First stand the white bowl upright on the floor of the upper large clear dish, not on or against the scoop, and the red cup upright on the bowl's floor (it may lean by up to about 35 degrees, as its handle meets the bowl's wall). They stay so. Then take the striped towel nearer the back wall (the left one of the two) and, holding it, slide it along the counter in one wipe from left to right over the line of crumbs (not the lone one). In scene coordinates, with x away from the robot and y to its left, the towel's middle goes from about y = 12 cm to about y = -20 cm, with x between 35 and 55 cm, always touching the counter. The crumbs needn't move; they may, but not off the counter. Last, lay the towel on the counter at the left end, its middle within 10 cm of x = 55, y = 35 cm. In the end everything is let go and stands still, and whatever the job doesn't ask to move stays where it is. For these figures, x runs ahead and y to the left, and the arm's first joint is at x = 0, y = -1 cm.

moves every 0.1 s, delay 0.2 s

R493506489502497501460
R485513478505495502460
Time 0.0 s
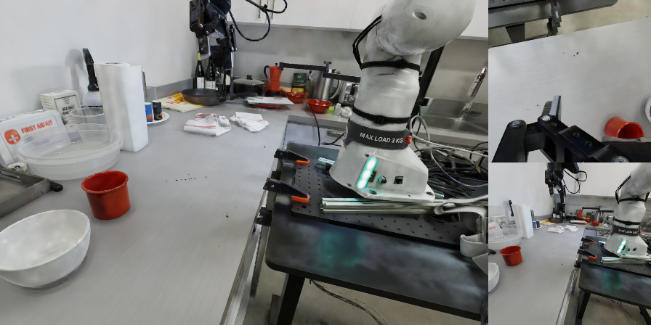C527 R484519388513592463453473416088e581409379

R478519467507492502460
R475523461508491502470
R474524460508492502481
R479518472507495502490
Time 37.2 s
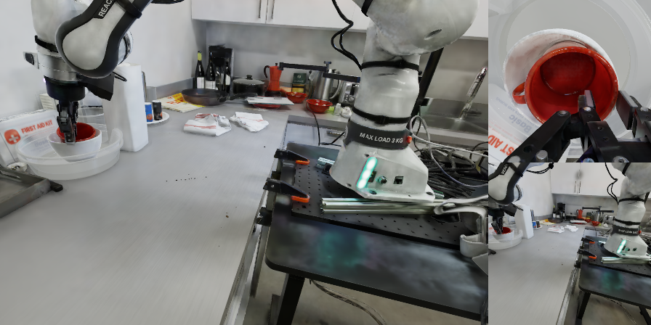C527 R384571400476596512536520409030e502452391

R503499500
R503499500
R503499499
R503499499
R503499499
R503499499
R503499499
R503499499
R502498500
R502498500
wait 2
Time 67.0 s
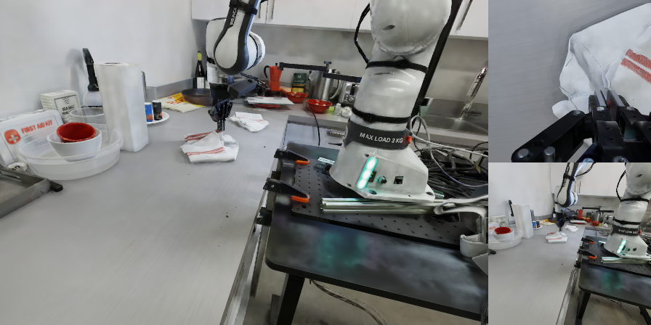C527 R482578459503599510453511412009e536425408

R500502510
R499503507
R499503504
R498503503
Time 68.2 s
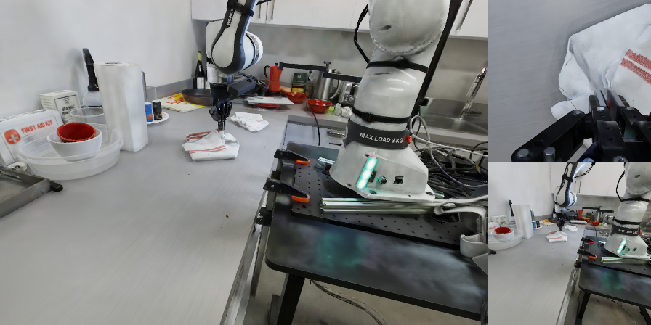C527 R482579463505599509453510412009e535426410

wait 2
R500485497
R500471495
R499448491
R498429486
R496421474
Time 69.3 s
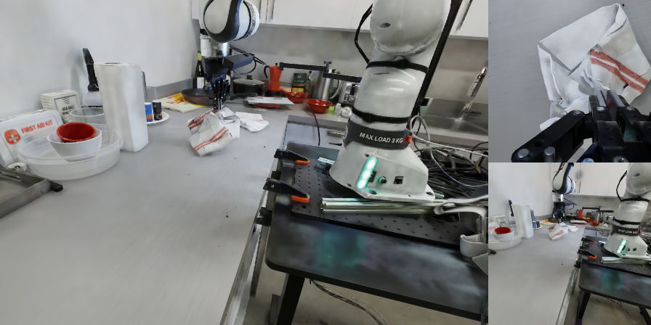C527 R476555456505599509455510411009e547417399

R499485460
R497492461501503500490
R496496460501503500490
R492497455501504500490
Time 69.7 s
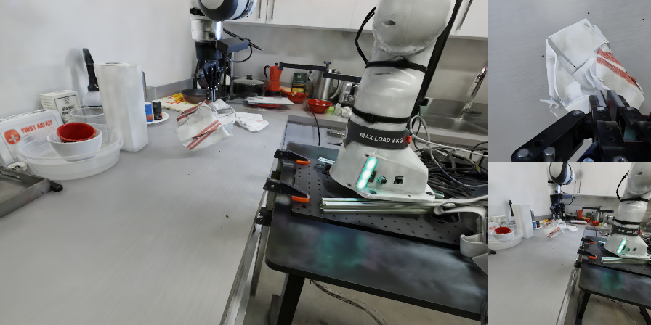C527 R473548443505600508456510411009e552413392

R495497463501504501490
R494496462501504501490
R494496461501504501490
R492496455502503501490
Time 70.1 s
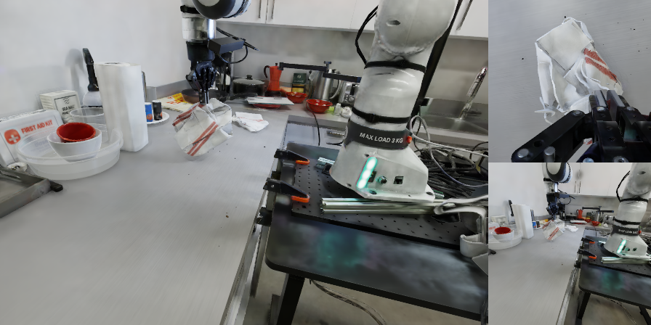C527 R469549432505600508456510411009e552413390

R495496464502503501490
R494496462502503501490
R494496462502504500490
R492496458502504500490
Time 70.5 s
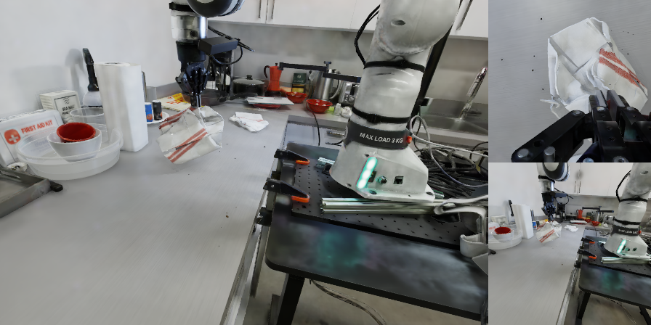C527 R465549421505600508456509411009e551413388

R495496466502504500490
R492496465502503501490
R490496465501503501490
R488497460501503501490
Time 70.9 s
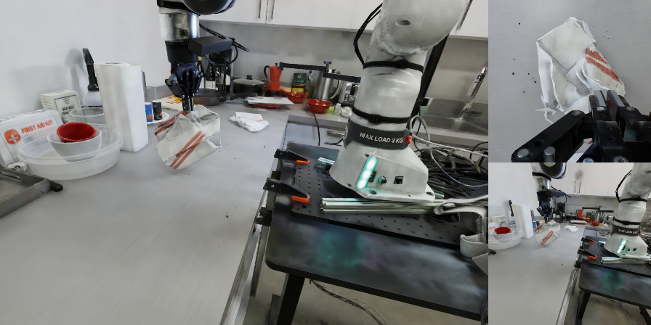C527 R462549410505600508456510411009e551412386

R490497468501504500490
R488498466501504500490
R486499464501504500490
R483501459501504500490
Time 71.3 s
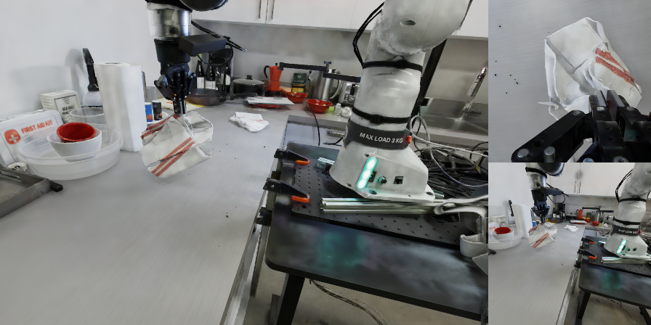C527 R458548398505600508456510411009e550413383

R486501467501504500490
R485502465501504500490
R484502464501504500490
R482502459501504500490
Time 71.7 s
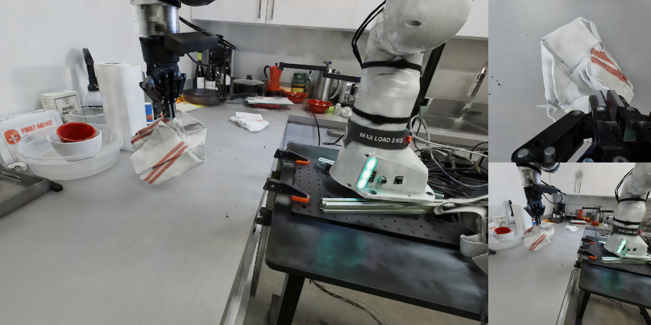C527 R455548388505600508456509411009e548413382

R485502468502503500490
R485502467502503500490
R484502466502503500490
R482502461502503500490
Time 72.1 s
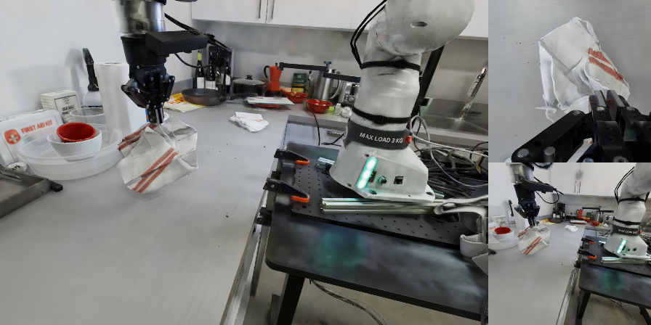C527 R451548377505600507456509411009e544414381

R485502470503503500490
R484502469503503500490
R482503468503503500490
R480503463503503500490
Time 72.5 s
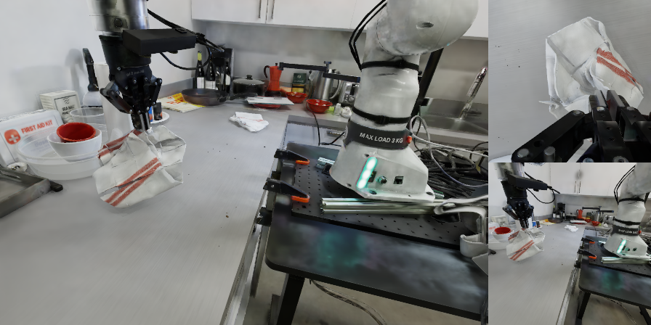C527 R447548366505600507456508411009e540416379

R483503471503503500490
R483503469503503500490
R482503467504503500490
R479503462504503501490
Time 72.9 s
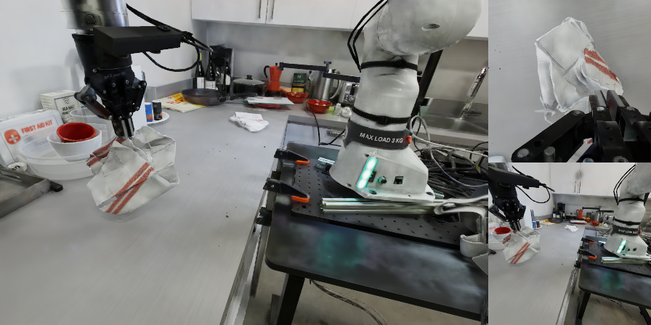C527 R443548355505600506456508411009e536418377

R483503470504503501490
R482504468503503501490
R481504468503503501490
R479504463503503501490
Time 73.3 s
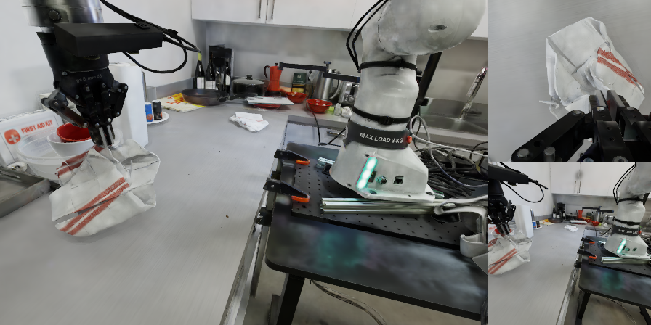C527 R439548344505600506455508411009e531421375

R482504471504503501490
R482507469504503501490
R480510467504503501490
R478513462504503501490
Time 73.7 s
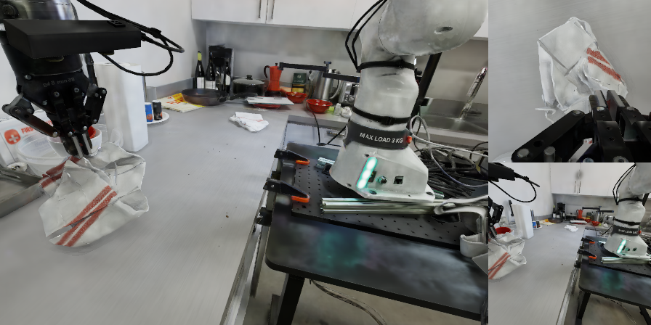C527 R435548333506600506455508411009e526424372

R481512471504503501490
R483524478504503501490
R484535486504503501490
R486538491504503501490
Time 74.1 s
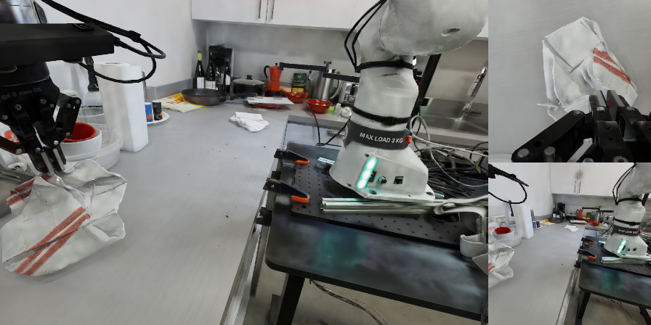C527 R431551323506600506456508411009e520429369

R488543500503503502490
R490542506503503503490
R491539511503502504490
R493531510503502504490
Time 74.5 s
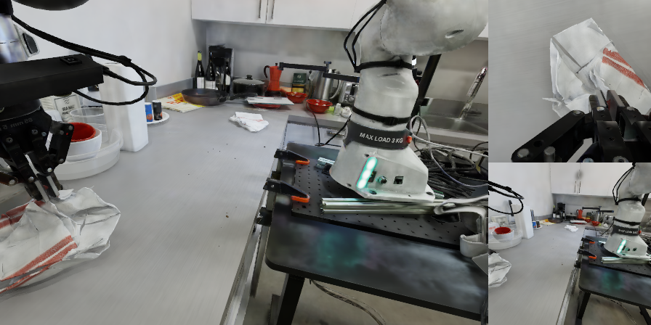C527 R430562321508599507455510411009e515435367

R494526509503502504490
R496521508503502504490
R496518508503502504490
R497516507503502504490
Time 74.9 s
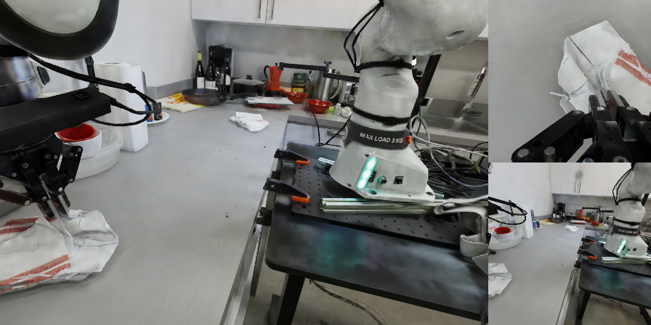C527 R429570324508599507455510411009e512438367

R498515507503502504490
R499514506503502504490
R499514506503502504490
R500514507503502504490
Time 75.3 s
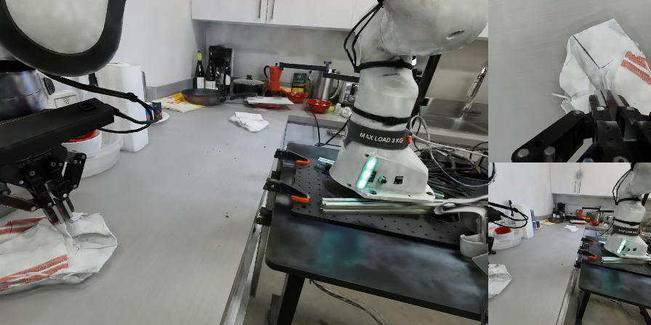C527 R429573325508599507455510411009e510440367

R500512506503502503490
R500510505503502503490
R500507503503502504490
R500506503503502504490
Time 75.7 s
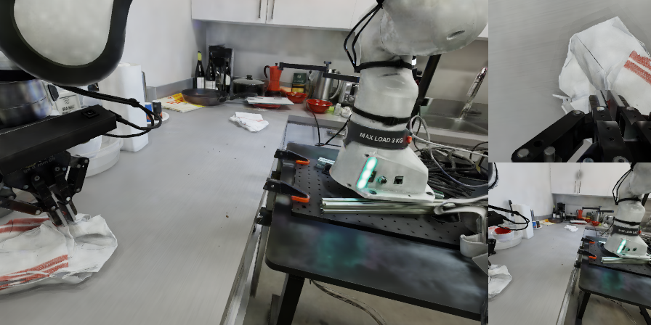C527 R429575326508599507455510411009e510441367

R500506503503502504490
R501505502502501503490
R501503501
R502502500
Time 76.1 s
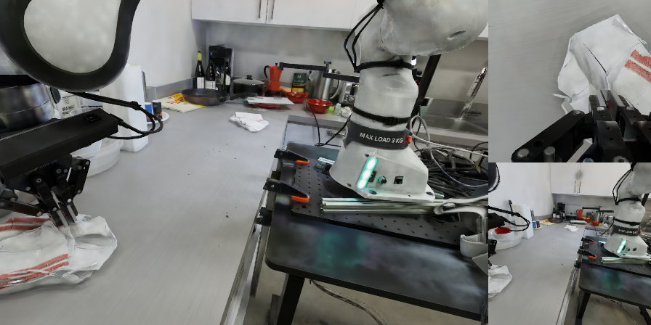C527 R429576327506599509454510412009e510441367

R502501501
R501500501
hold
hold
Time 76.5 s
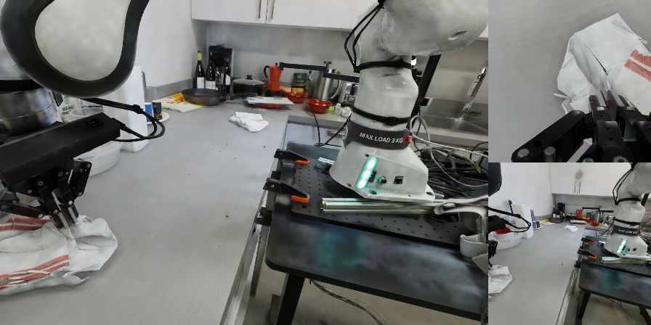C527 R429577327505599509453510412009e510441366

hold
R501500500500500499525
R501500500500500499525
R501500500500500499524
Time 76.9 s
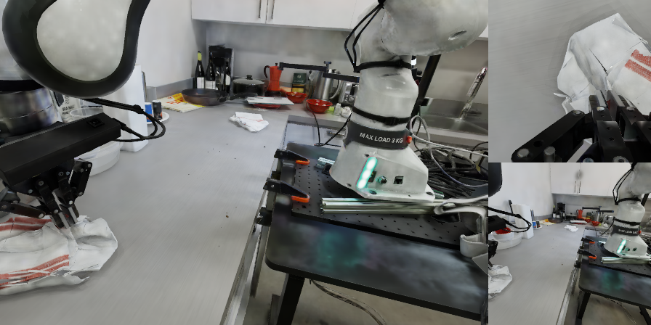C527 R429577327505599509453510412010e510441366

R502500499500500499515
R502500499500500499505
hold
R498498499
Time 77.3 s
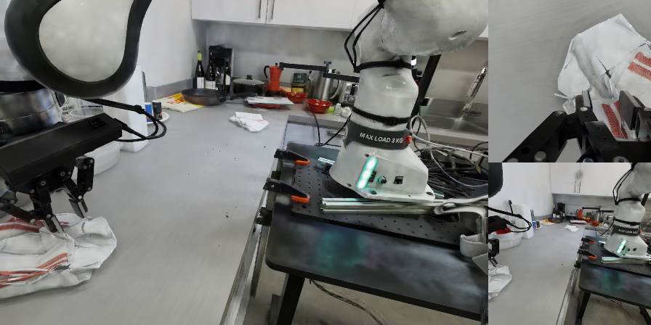C527 R429577327505599509453511412035e510440366

R498498499
R498498499
R498498499
R498498499
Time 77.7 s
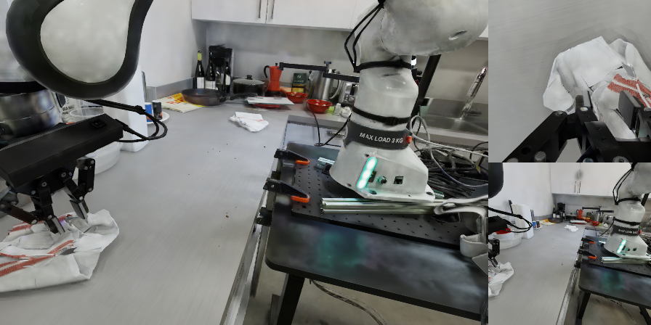C527 R430577327505599509453511412035e510440366

R498498499
R501484498500500500540
R504469496500500500540
R509447494500500500540
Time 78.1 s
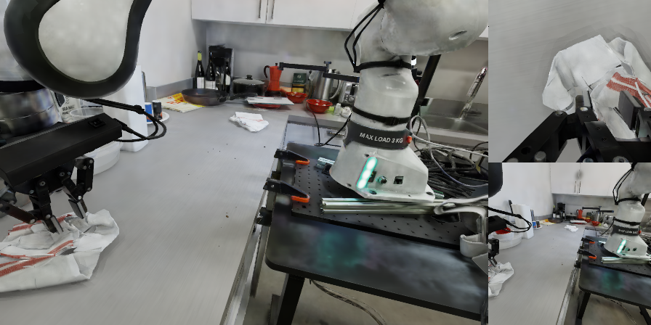C527 R429577327505599509453510412038e511439366

R513429493500500500540
R516425494500500499531
R518429497500499499522
R517453502500498499512
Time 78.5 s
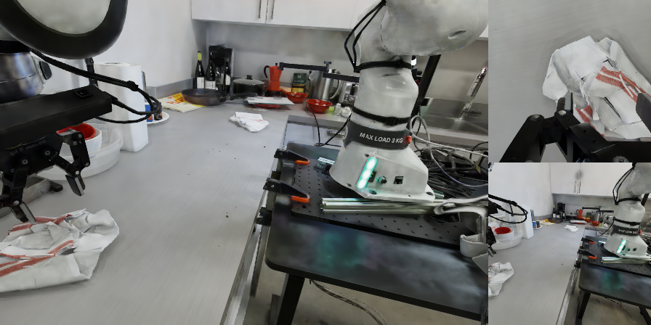C527 R429561323505599509452510413075e516434366

R514477505
R512495507
R509503507
R507504506
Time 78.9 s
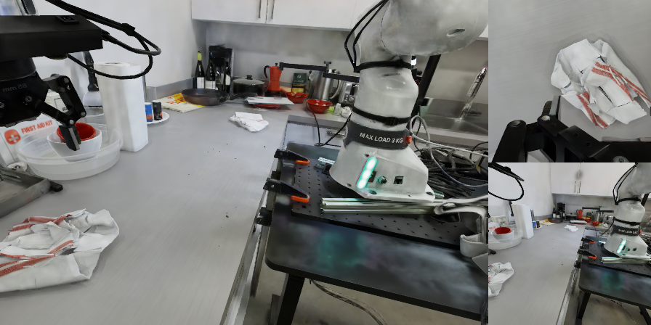C527 R431548322504599510451511413088e522428367

R505502505
R504501504
R502499503
R501498501
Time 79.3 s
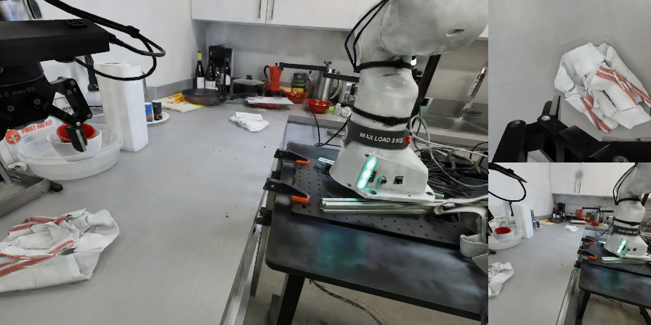C527 R433550323506599510453511413088e523428367

R500498499
hold
hold
hold
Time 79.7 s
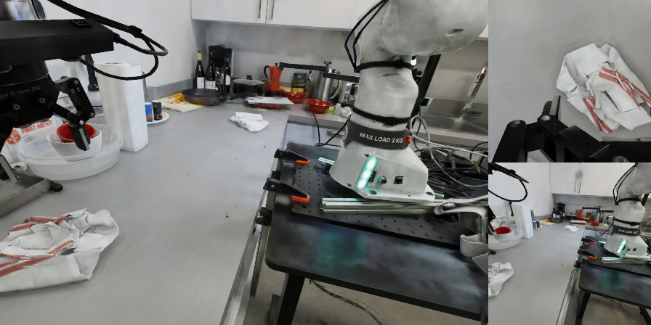C527 R433549324506599509454511412088e523427368

hold
hold
hold
hold
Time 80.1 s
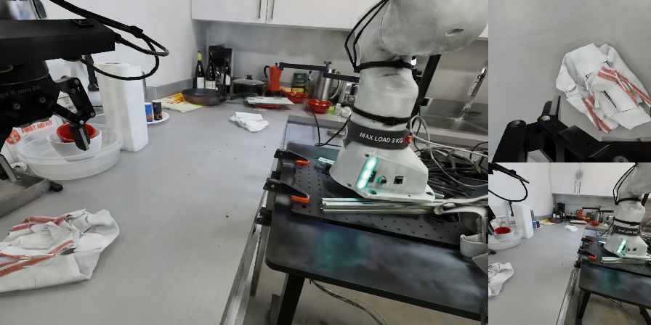C527 R433549324505599509454511412088e523427368

hold
hold
hold
hold
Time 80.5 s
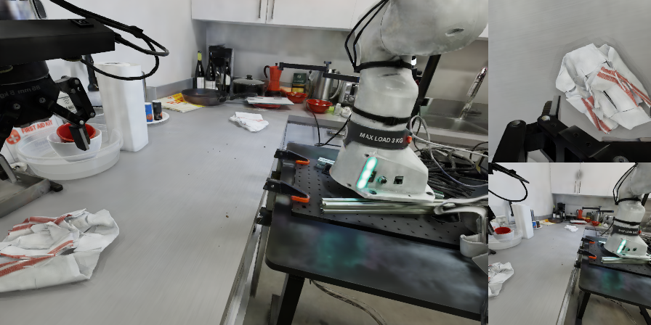C527 R433549324505599509454511412088e523427368

hold
hold
hold
hold
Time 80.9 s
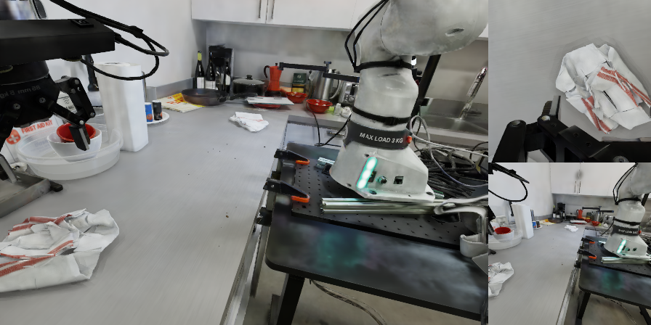C527 R433549324505599509454511412088e523427368

hold
